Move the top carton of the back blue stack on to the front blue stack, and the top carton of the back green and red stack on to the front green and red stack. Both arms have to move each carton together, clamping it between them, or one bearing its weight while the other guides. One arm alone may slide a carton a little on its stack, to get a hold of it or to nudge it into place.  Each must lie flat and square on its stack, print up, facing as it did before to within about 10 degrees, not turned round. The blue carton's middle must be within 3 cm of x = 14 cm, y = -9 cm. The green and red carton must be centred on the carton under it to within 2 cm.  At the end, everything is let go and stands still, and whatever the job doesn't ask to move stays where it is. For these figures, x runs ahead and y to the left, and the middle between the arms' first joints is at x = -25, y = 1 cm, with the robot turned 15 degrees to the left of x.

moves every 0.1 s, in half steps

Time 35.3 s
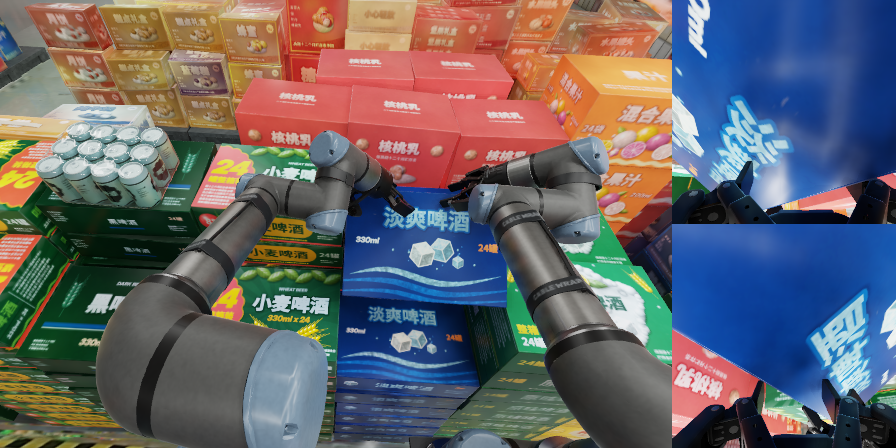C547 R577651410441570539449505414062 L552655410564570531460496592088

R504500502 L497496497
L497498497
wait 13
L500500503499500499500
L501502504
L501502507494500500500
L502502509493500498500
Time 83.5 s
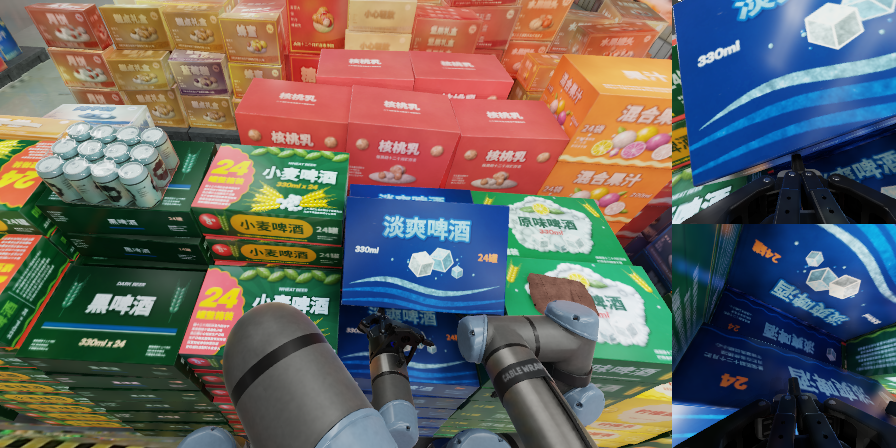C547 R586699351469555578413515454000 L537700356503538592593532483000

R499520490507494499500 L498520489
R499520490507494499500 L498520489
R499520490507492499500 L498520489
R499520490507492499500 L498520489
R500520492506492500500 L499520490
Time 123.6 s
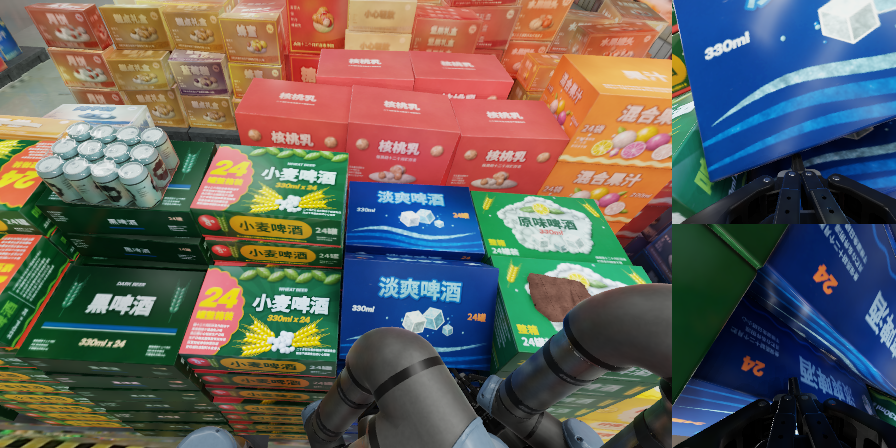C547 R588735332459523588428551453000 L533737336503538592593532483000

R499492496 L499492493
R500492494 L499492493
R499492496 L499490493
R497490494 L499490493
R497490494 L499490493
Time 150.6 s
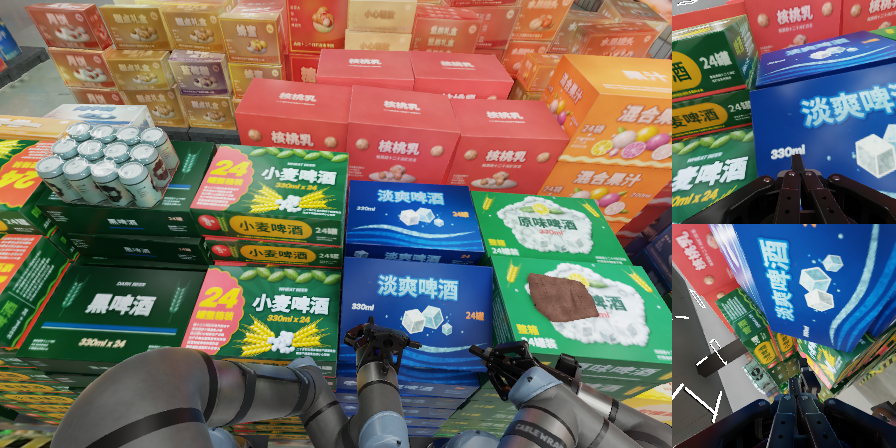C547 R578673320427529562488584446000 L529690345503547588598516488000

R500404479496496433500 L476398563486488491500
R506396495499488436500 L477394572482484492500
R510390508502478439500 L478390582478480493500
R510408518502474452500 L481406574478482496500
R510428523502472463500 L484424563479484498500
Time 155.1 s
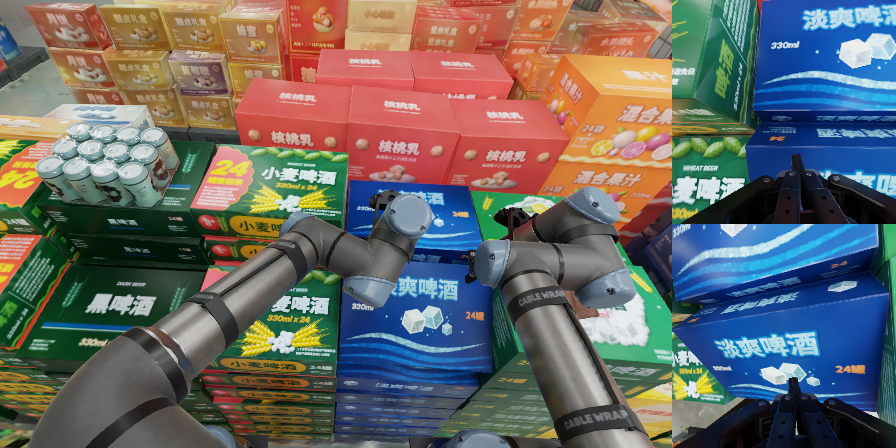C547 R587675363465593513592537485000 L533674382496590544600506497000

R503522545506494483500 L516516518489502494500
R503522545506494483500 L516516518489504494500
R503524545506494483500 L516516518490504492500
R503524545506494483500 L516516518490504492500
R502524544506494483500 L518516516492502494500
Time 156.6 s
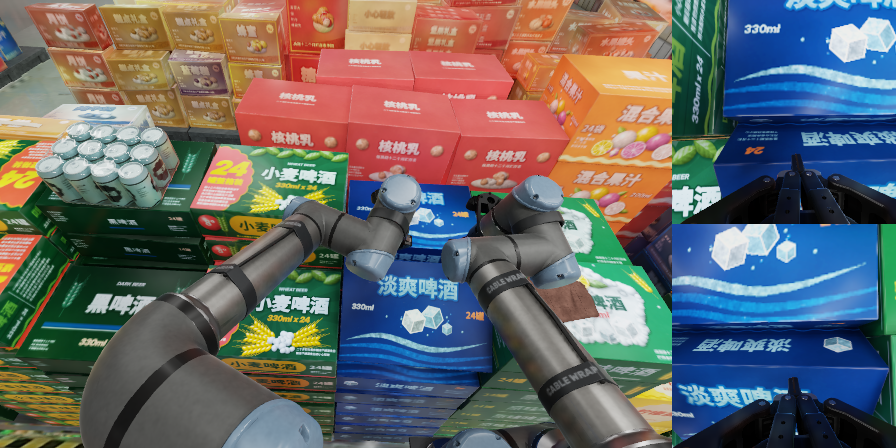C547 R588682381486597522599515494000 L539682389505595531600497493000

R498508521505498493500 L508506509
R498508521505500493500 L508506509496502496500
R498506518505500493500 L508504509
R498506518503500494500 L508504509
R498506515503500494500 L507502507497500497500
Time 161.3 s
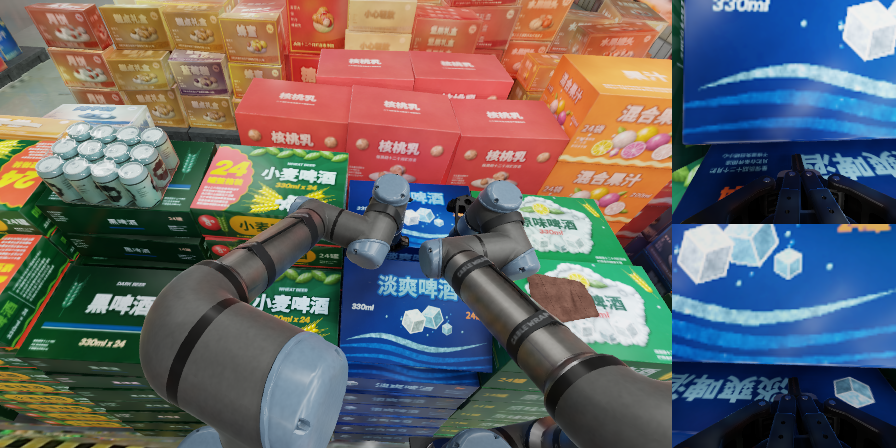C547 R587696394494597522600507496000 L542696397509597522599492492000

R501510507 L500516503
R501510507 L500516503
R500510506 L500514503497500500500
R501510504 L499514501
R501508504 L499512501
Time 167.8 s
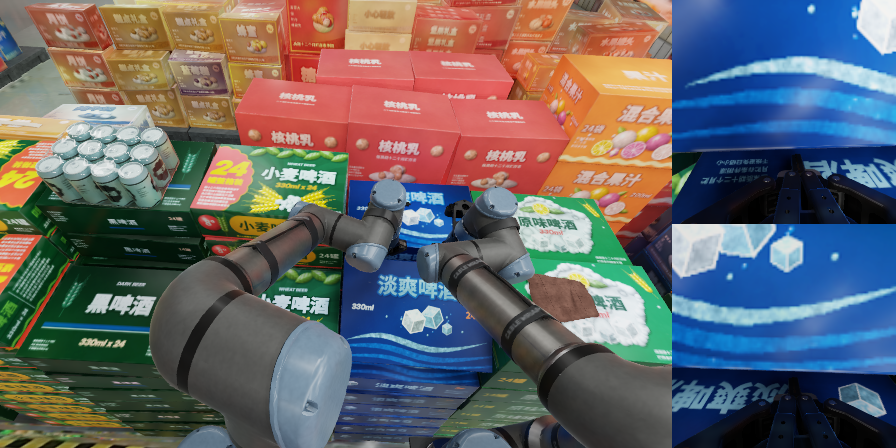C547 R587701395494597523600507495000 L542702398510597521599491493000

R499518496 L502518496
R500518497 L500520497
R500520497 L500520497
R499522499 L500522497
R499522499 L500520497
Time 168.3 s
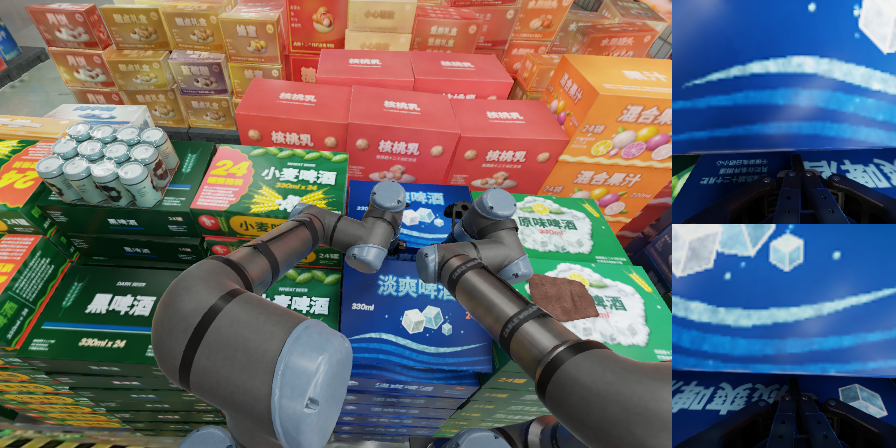C547 R587703395494597523600507495000 L542703398510597521599491493000

R499520496 L500524497
R500518494 L502524496
R499516493 L500522494
R499516490 L500520492
R499518490 L499520490
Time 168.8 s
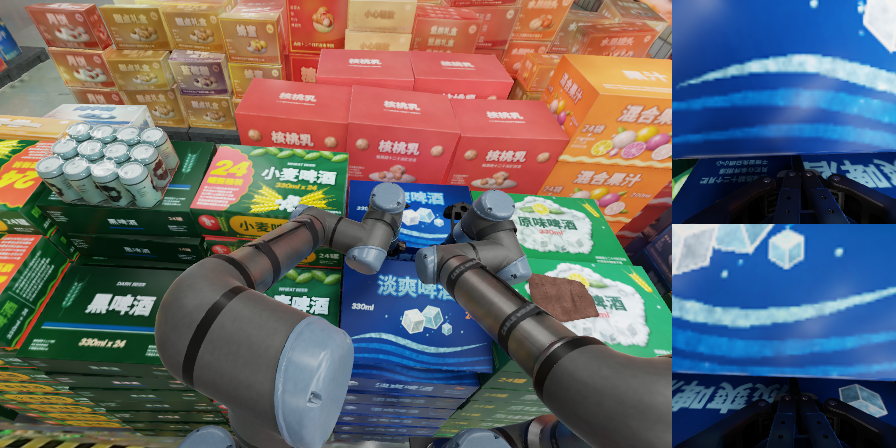C547 R587704395495597523600507495000 L542704399510597521599491493000

R499520490 L501520489
R498520489 L499520487
R499520487 L501518486
R499520487 L501518486
R499522484 L499520484
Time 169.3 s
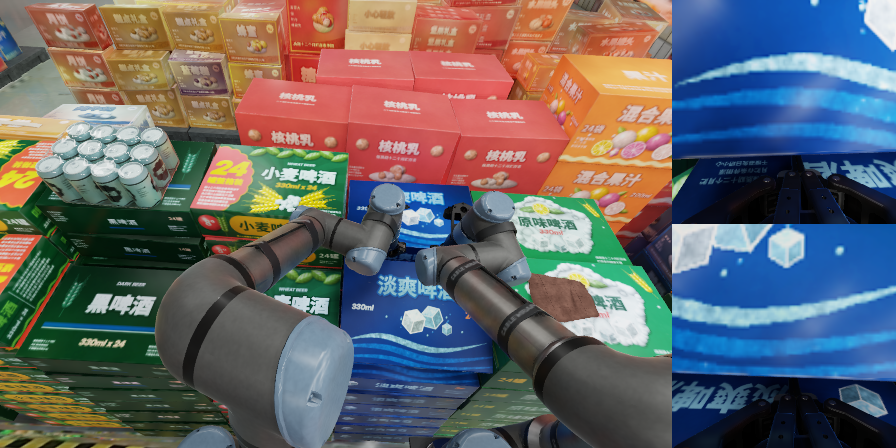C547 R587704395494597523600507495000 L542705399510597522599491493000

R498524483 L499520482
R498524480 L499520482
R498522480494500500500 L499520482494502503500
R499516484 L499514484
R499514487 L501512489
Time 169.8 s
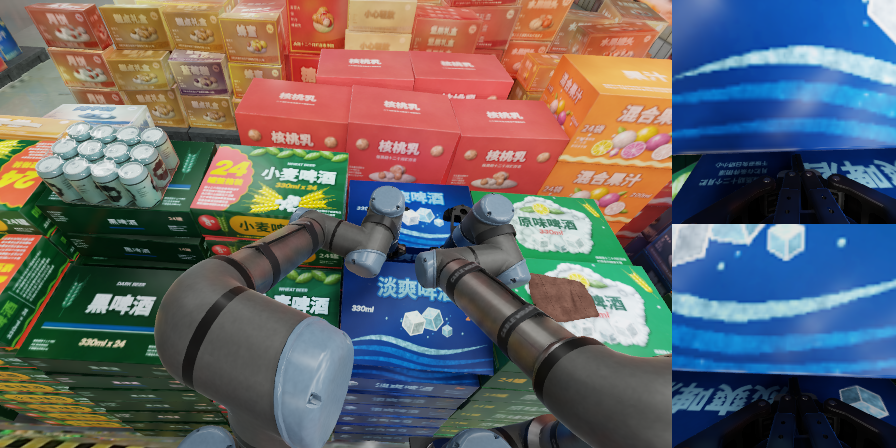C547 R587705395494597523600507495000 L542705398510597521599491493000

R499514490 L499512490
R499514490 L500512492
R499512490 L500512492
R499512490 L500512492
R499512490 L500512492
R500500500500500500500 L500500500500500500500
hold
R501498501 L500498503
R500498503
R501498504 L500498506
R501498507 L500498506
R500498506 L500498506
R500498506 L500498506
R498500504 L500500506
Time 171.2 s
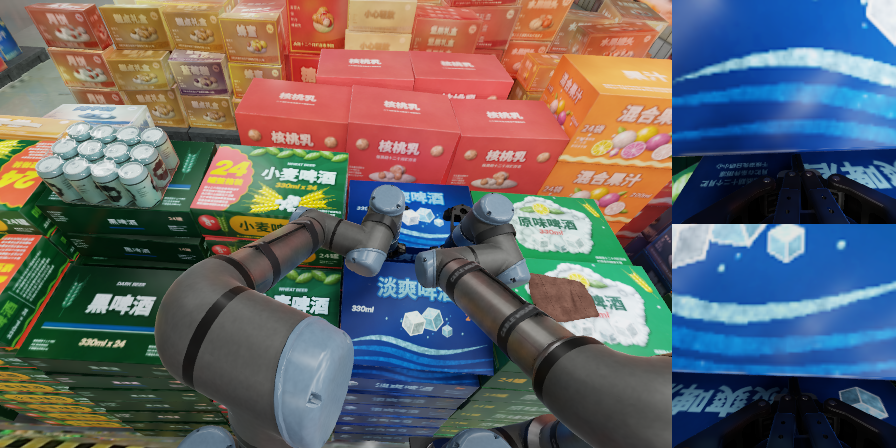C547 R587705395494597524600507495000 L542705398510597521599492492000

R500500503
hold
hold
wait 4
R500490497503500500500 L499490493506500500500
R500480494508500500500 L499480487510500499500
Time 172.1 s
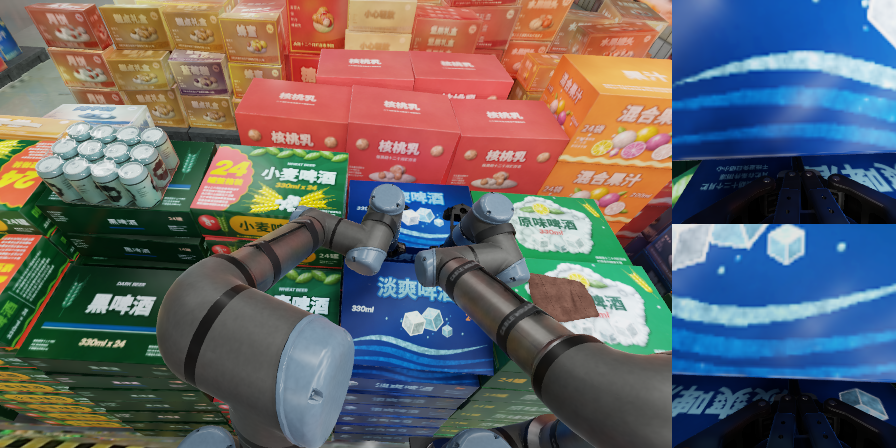C547 R587705395494597524600507495000 L542705398510597521599492492000

R499472490511498501500 L499474484516500499500
R499468487516498499500 L498468483518500499500
R499468484518498499500 L498468483520500498500
R499470484520500498500 L498470483521500500500
R499472484523500498500 L498472483523500498500
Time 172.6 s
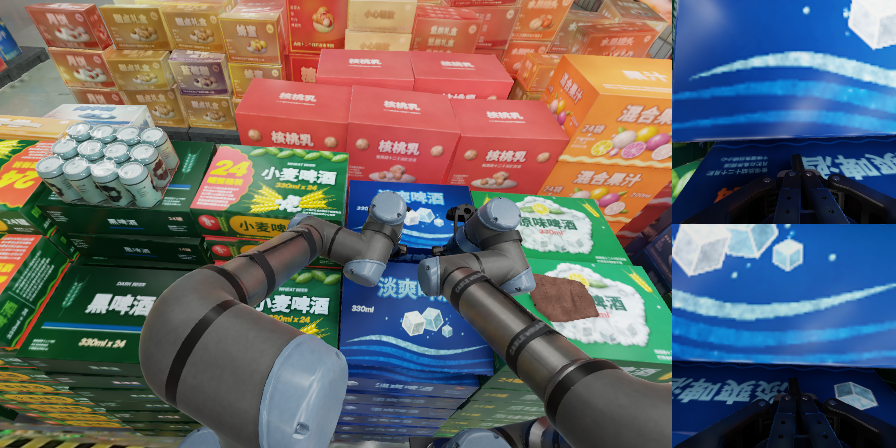C547 R587701394494595531600507497000 L542701396511595530599492491000

R499476484523500498500 L498474483523500498500
R499482487517500498500 L499480487518498499500
R499488490513500499500 L498486491513498499500
R497494494507500499500 L497492494508498500500
R499496496 L497494497
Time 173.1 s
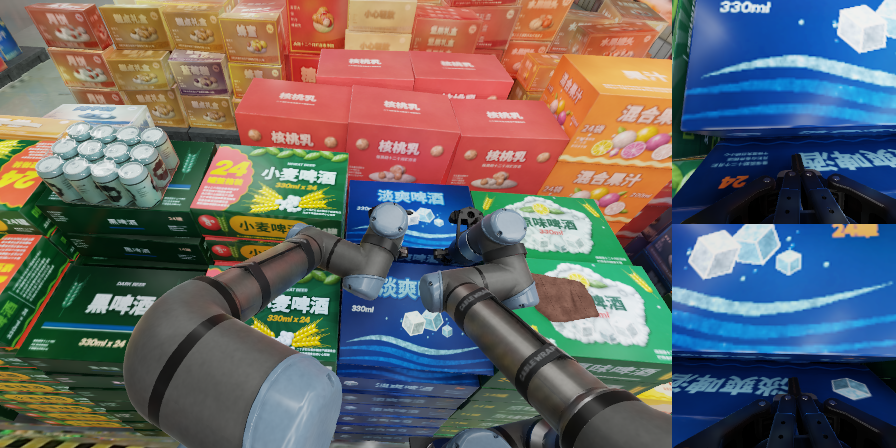C547 R587698392495592539600507497000 L542699394511592538599492491000

L499496499
hold
hold
hold
hold
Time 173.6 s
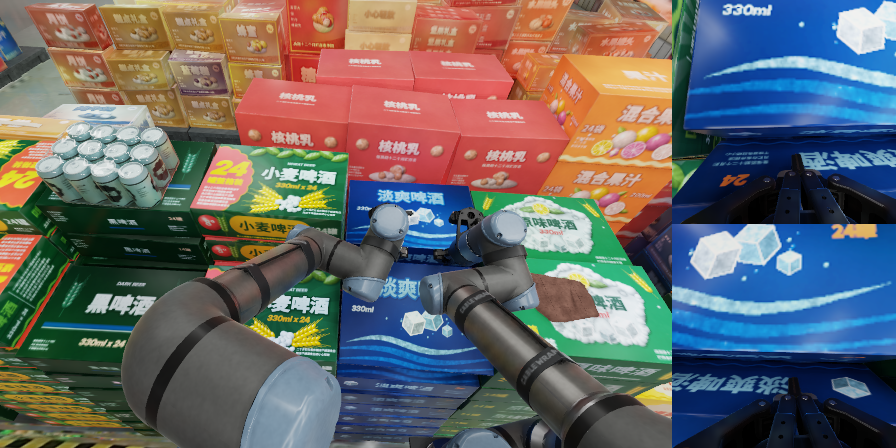C547 R587698392495592539600506497000 L542698394511592539599492491000

L501500499
R500502500 L500502497
R499502499 L500502497
R500504497 L499504496
R500504497 L499504496
R500504497 L499504496
L500502497
L500502497
L500504497
L500504497
L500504497
L500504497
L500504497
L500504497
R500500497 L500504497
L500504497
L500504497
R500502497 L500504497
L500504497
L500504497
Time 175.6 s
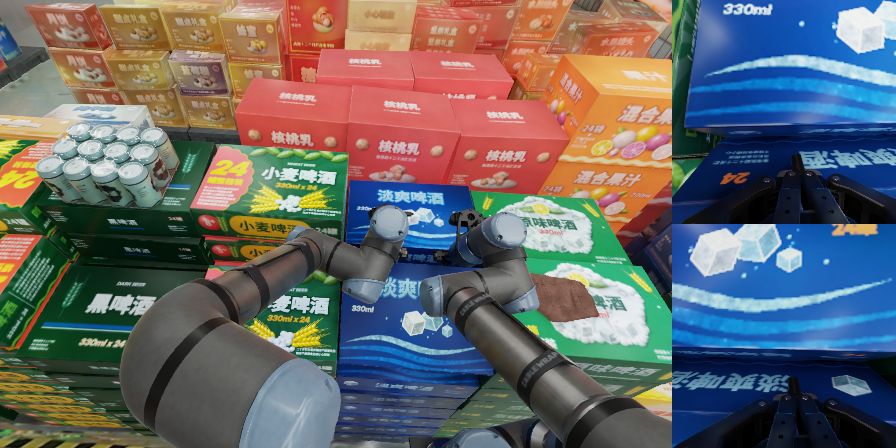C547 R587699391495592540600506497000 L542698394511591539599492491000

L500504497
L500504497
L500504497
L500504497
L500504497
L500504497
R500504500 L501506499
R500508500 L501510501
R500512503 L501512501
R500514503 L501516504
R500512500 L500514500497502500500
R500508497496500501500 L500510497494502500500
R500506494 L500508494
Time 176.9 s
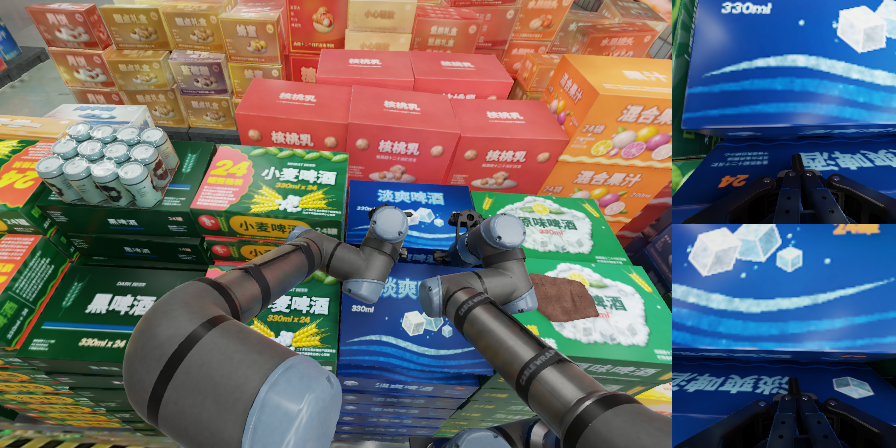C547 R586699392495592540600506497000 L542699394511591539599492491000

R500506492494500500500 L500508492493500501500
R499506490494500500500 L499508490493500501500
R501508489494500500500 L501510489494500500500
R499510487494500500500 L501512489
R499514487494500500500 L499514487
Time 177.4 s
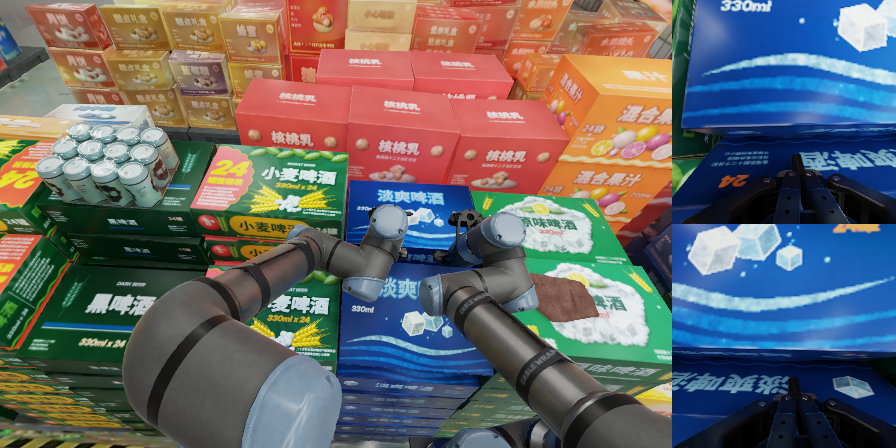C547 R586699391495592539600506497000 L542699394511592538599492491000

R499518487494500500500 L501518486494500500500
R498520486493500501500 L499518484493500501500
R499522484493500501500 L499520482493500501500
R499524484493500501500 L499520482493502501500
R499526482493500501500 L500524479493502501500
R498526480493500501500 L500526479493502501500
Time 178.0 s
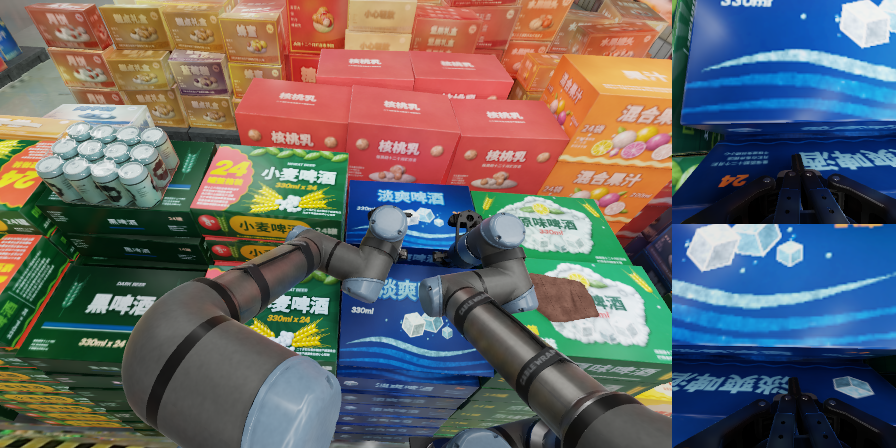C547 R586700391495592538600507497000 L541700393511592537599492492000

R500524476497500500500 L501526477497502500500
R500524473500500500500 L500528473500502500500
R499526469503500500500 L500528470503502500500
R500526470504500499500 L500526470504502502500
R498528474 L501526475
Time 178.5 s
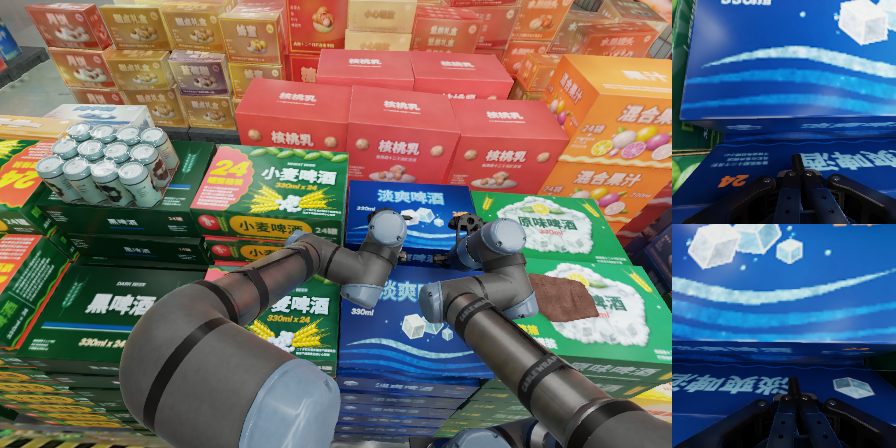C547 R586701390495591540600507497000 L541700392511591539599491491000

R500528479 L501526480
R500500500 L500500500500500500500
hold
R503492506 L500498500
R501490507 L500496503
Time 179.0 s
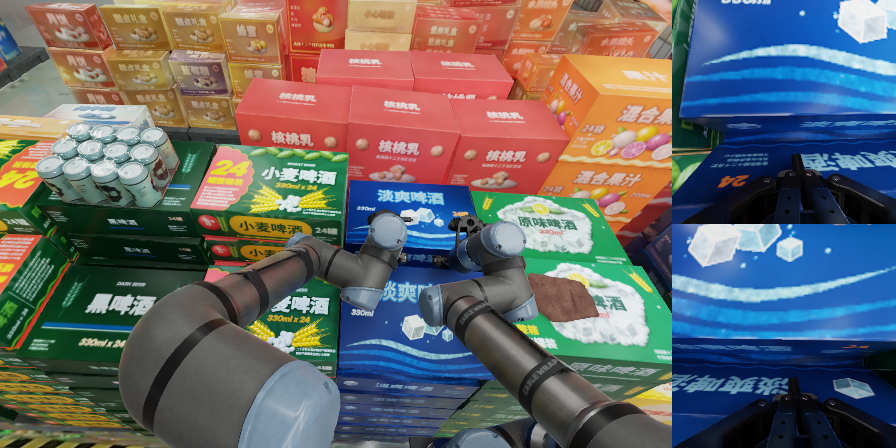C547 R586701389495591541600506497000 L541701392511591540599492491000

R502490509 L501498504
R501492510 L501498507
R501496507 L503498506
R501498504 L501500504
hold
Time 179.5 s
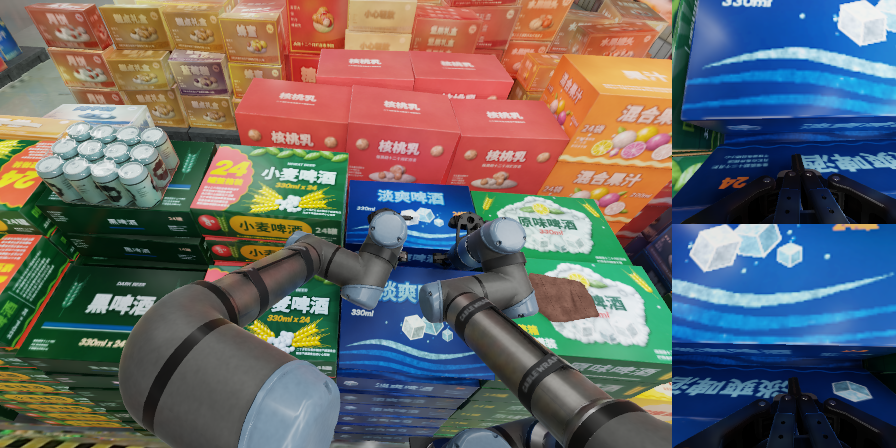C547 R586700390495591541600506497000 L541700393511591540599492491000

hold
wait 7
R499502499489500502500 L500498500490500501500
R499504496479500503500 L500498500480500502500
R499506496470500503500 L500498500473500503500
R499504496474500502500 L500498500476500503500
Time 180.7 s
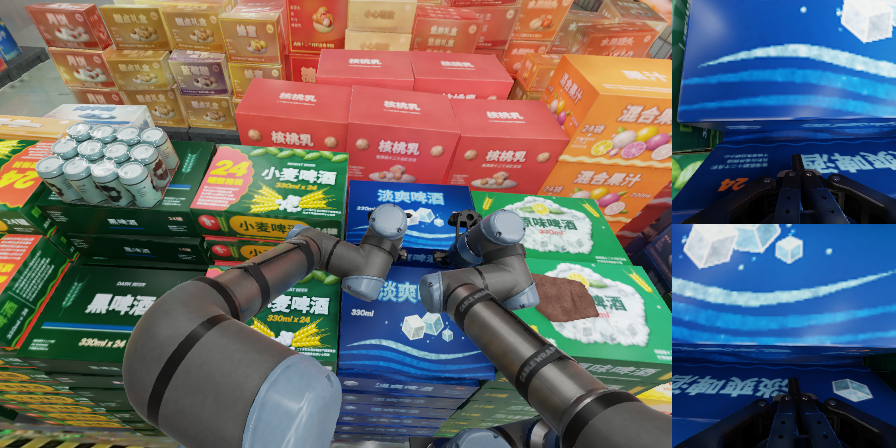C547 R586700390495594534600507497000 L542700393511594534599492492000

R500504497482500501500 L500498500483500502500
R500502497490500501500 L500498500490500501500
hold
hold
hold
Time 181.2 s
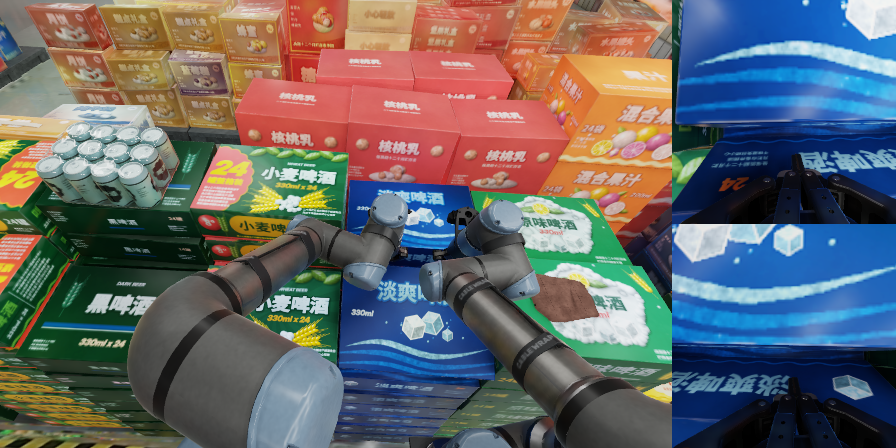C547 R586700390494596528600507496000 L542700393510595528599492492000

L501502499
R500502497 L500502497
L502502496
R499502496 L500502494
R499502496 L500502494
L499502496
hold
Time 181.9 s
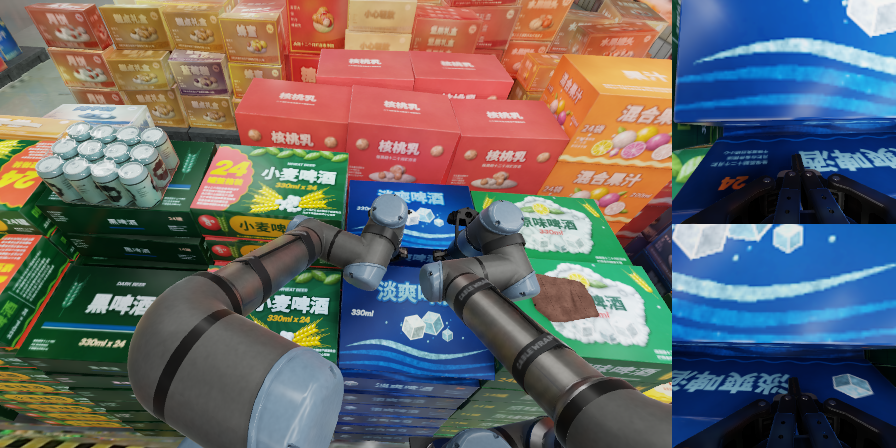C547 R586701389494596528600507496000 L542701392510596528599492492000

hold
hold
hold
hold
R501500499 L501500499
hold
R501502499 L500502497
R500502497
R500502497
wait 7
R500504497
R502504496 L500504497497500500500
R500506494497500500500 L499506496
R500508494 L500508494
R500510492 L499508493496500501500
R499512490494500500500 L499510490
R499514487 L499512487
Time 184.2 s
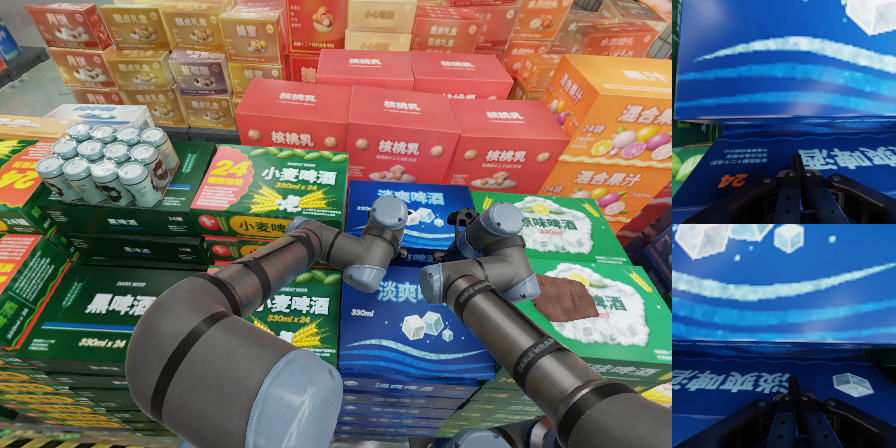C547 R586701389494596529600507496000 L542701392510595528599491492000

R499516484 L499514484
R499516482 L501518483494500500500
R500518479494500500500 L500518479
R500518476 L500520479
R498518474 L500520476494502500500
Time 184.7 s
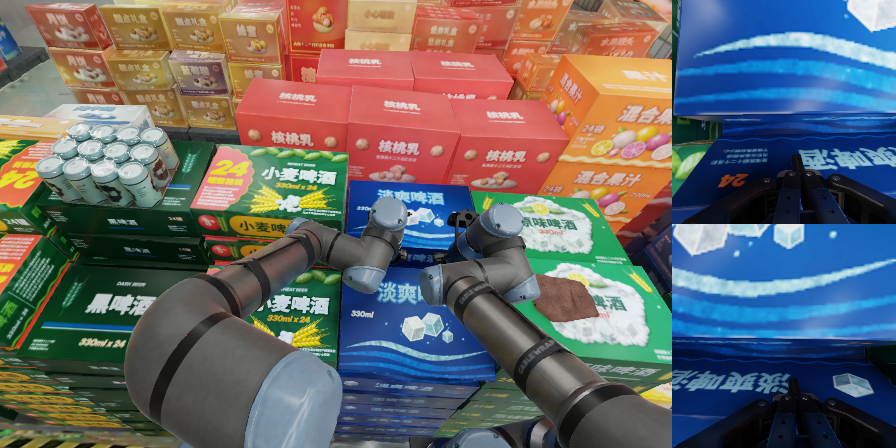C547 R586701388494596529600507496000 L541701391510595528599491493000

R500516473 L500518476496502501500
R500516473499500499500 L500518473500502500500
R500516473503500500500 L500518473503502500500
R499518472504500499500 L500520473506502500500
R499522482 L499524482
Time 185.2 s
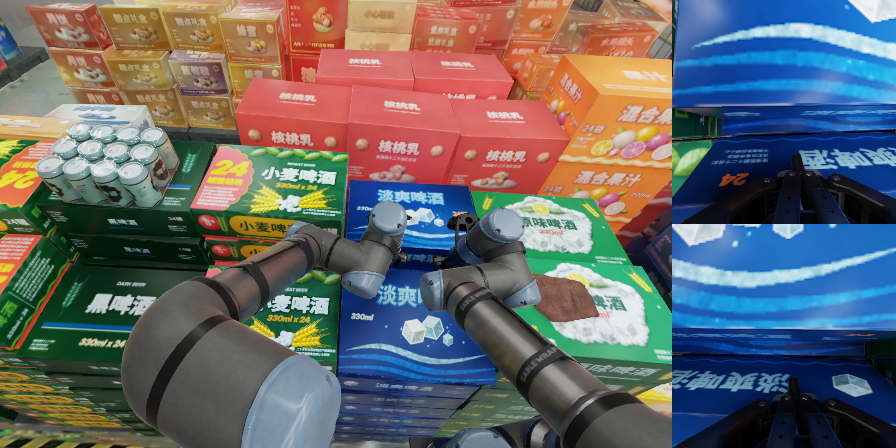C547 R586702387494595529600507496000 L541702389511595529599491492000

R498524491506500500500 L500526492506500500500
R499532499 L501536499506500500500
R498542504 L504542504
R501548510 L504552513501500501500
R499552520496500501500 L503554519497500500500
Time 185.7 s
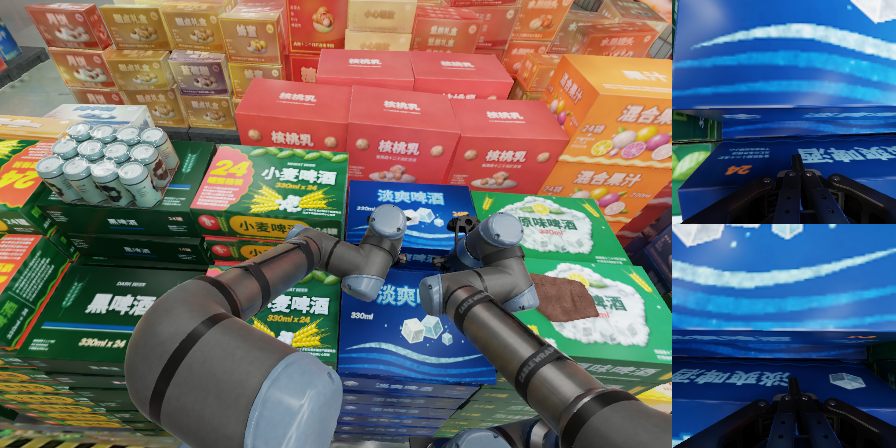C547 R586703387495595532600507496000 L541703390510595531599492492000

R499554520 L505556520
R499562523490500501500 L506562522490502501500
R500558521487500501500 L507572526487502501500
R501556518484500501500 L508576530484502501500
R499558525482500501500 L510582534482502501500
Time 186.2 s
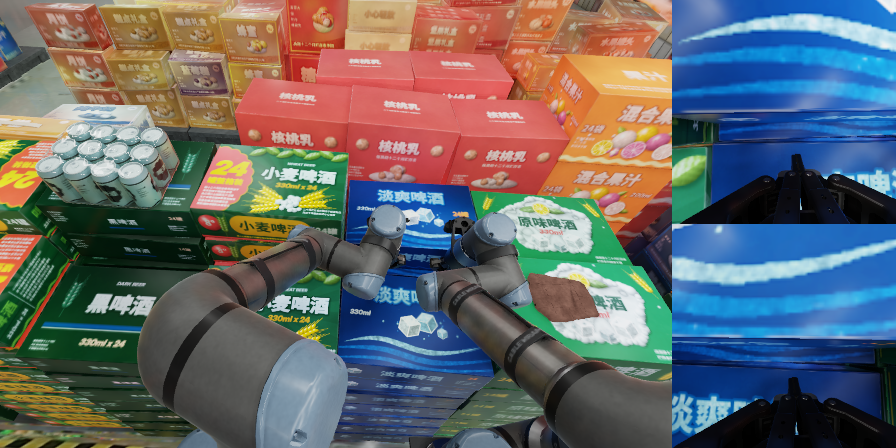C547 R586710390495596528600507496000 L541708392510596528599492492000

R499548523480500502500 L507564529480500499500
R499534517483500502500 L505546520483500499500
R499524514483500502500 L503534516483500499500
R499520511483500502500 L502526514483500499500
R500516508486500502500 L502520509484500501500
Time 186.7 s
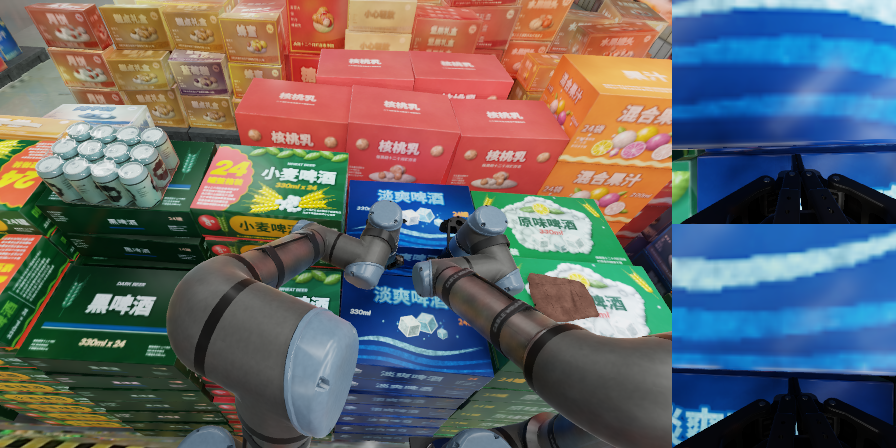C547 R586715392494598519600507495000 L542716395510598519599491493000

R498514507487500501500 L501516507487500501500
R499510501490500501500 L503512503490500501500
R499506499493500501500 L501510499493500501500
L501508499
L501506499
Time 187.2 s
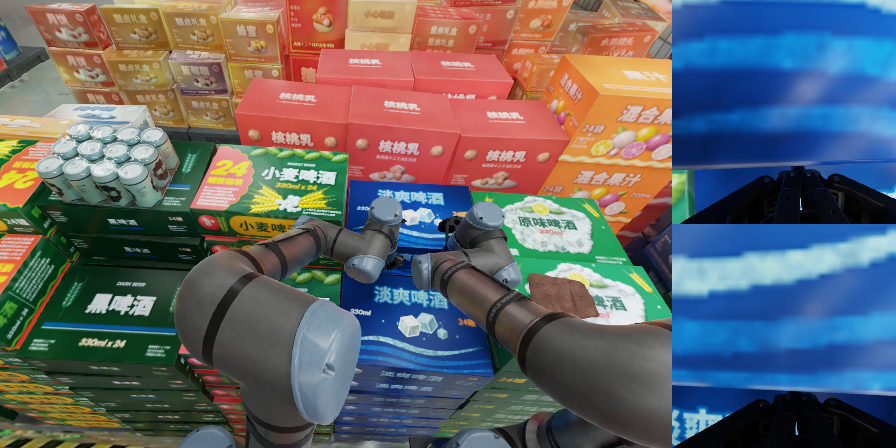C547 R586717392494599514600507495000 L542717395509599514599492493000

R500482503 L503484503
R500462506 L503464506
R500464506 L503464506
R500470506 L503470506
R498482504 L501482504
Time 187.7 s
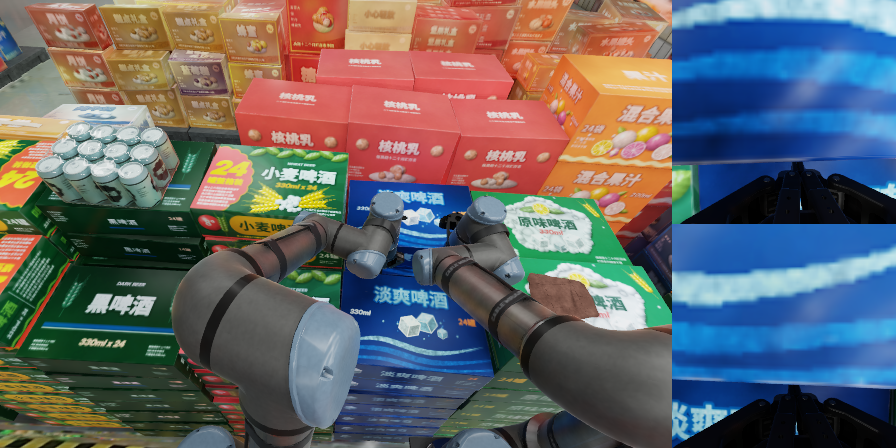C547 R586713392493599513600507495000 L542714395509599513599492494000

R498492504 L501492504
R500500500 L500500500
R500500500
hold
hold
hold
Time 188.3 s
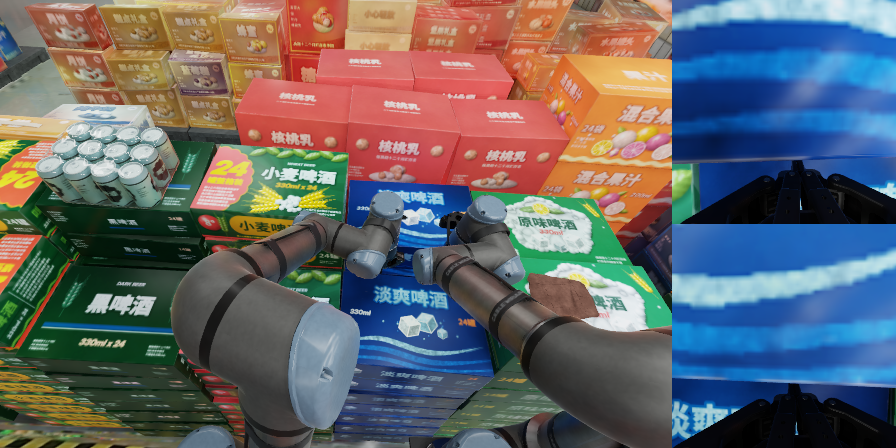C547 R586713392493599513600507495000 L542714395509599513599492493000

hold
hold
hold
R499466499500516503500 L500462497499484496500
R499432496500530508500 L500426492496470490500
R500404494499544511500 L500398492497456484500
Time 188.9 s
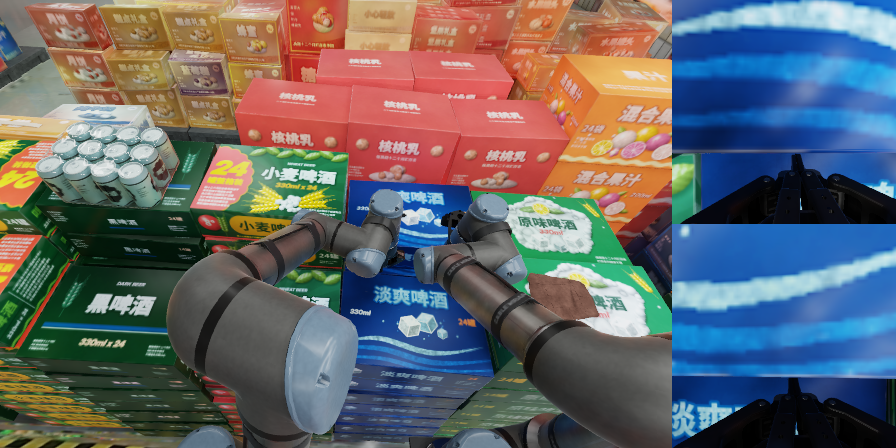C547 R586710392493599514599509490000 L542711395510599513600490499000

R499386496499554514500 L500378492495446480500
R499386496501558516500 L502380493494440478500
R500390497501562516500 L502384496495438477500
R500402503501564516500 L501398501495436480500
R501414507499564514500 L501410507494436481500
